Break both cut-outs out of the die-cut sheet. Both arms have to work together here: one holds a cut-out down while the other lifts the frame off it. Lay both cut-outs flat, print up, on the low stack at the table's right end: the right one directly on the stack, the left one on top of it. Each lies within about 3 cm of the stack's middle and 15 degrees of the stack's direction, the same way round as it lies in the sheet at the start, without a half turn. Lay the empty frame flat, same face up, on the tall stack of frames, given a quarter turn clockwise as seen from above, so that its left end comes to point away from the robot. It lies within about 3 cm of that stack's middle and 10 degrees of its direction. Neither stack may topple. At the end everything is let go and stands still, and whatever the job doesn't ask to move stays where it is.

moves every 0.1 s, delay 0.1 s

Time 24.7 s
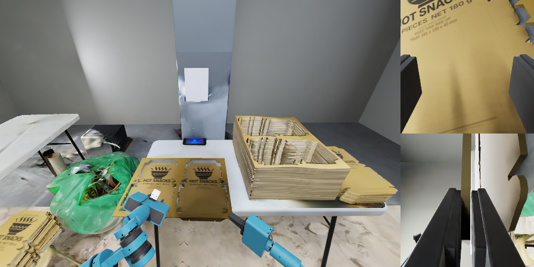C531 R526666365429500571500600500005e621655248 L449655376500560580590535474047e397652283 E500530

L492501490506506509500e493512475
L492502490505506509500e498513469
L492503489505505508500
L491503489506506508500
L492502490506507508495e488508472
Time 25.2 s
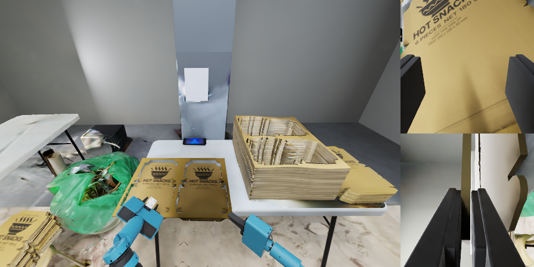C531 R526666365429500571500600500005e621655248 L445655371500551586580551470045e390656273 E500530

L491502490505506509495e494510468
L491504489505505508500
L491502490506506509500
L491502490506506509500e486504473
L492502490505506509500e490505468
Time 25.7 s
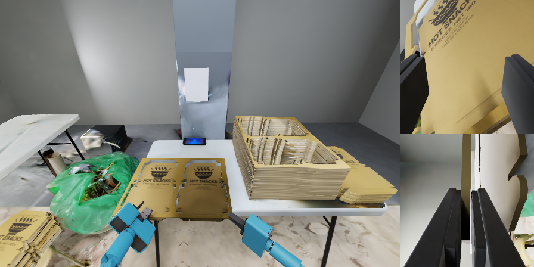C531 R526666365429500571500600500005e621655248 L441656366503541591566567467040e381658261 E500530

L491504489505506509500
L491504490506507509500
L490505491507507510495e477498475
L491506492507508511495e480497473
R500494500 L490509492506507511500
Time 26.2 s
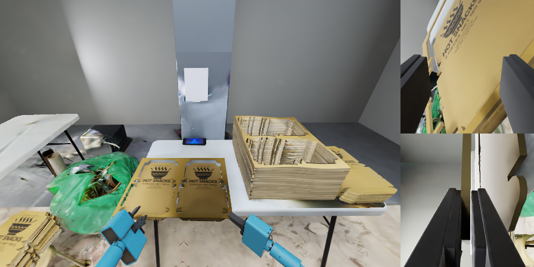C531 R526666365429500571500600500005e621655248 L437657362510531595549581469037e371658249 E500530

R500489500 L490509493507506511500
R500488500 L491509494507505510500
R500488500 L492510496507503510500e491497482
R500487500 L493511497507502509500e497499482
R500487500 L493512497507501508500
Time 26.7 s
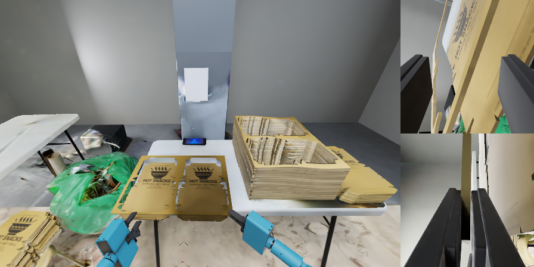C531 R526661365429501570501600500005e622655247 L433661359514520597530592477036e362655241 E500530

R500488500 L493512499507502509495
R500488500 L494512500506502509495
R500487500 L495512501506502508500
R500487500 L496512501506502507500
R500487500 L497508501504501506500
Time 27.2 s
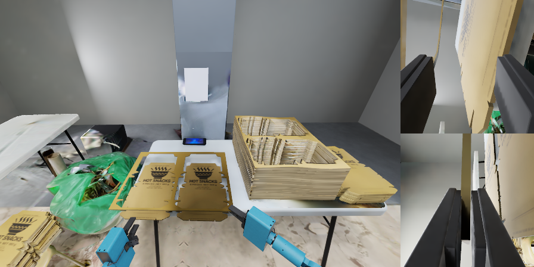C531 R526654364429501571501600500005e623655248 L430667359515510598516598488032e358654239 E500530

R500486500 L498505501502501504500
R500486500 L499504501502501502500
R500486500 L499503501502500502500
R501486500 L499503500502500503500
R501485501 L499504500502501502500
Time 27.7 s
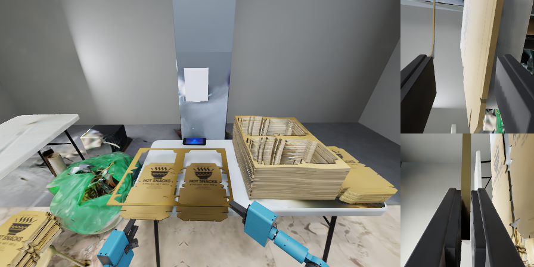C531 R526647364429501571501600500005e623654249 L429670359515506599510599492032e357653240 E500530

R500486501 L499504501502501502500
R500491500 L499502501
R500492499 L499502500501500502500
R500488499 L499503500502501502500
R501487499 L499503500502501502500
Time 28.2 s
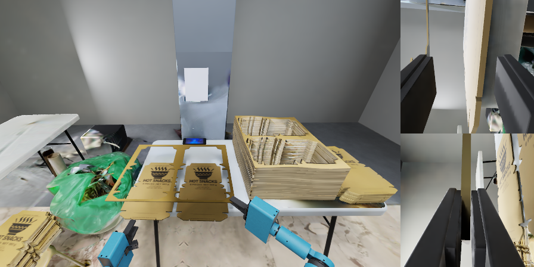C531 R526641364429501571501600500005e624654250 L428671359516504599507600495032e357653241 E500530

R501489499 L499502501
R501489499 L499502501501500502500
R500490499 L499502500
R500491499 L500502500501501501500
R500492499 L500502500
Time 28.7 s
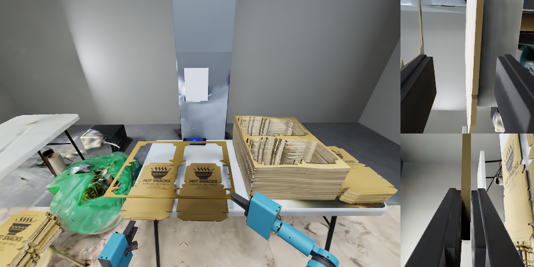C531 R527635364429501571501600500005e625654251 L428673360517502599504600497032e356653242 E500530

R501493500 L499502500501500501500
R500494500 L500501500501500502500
R500495499 L500501500
R500496499
R500496499 L500501500501500501500
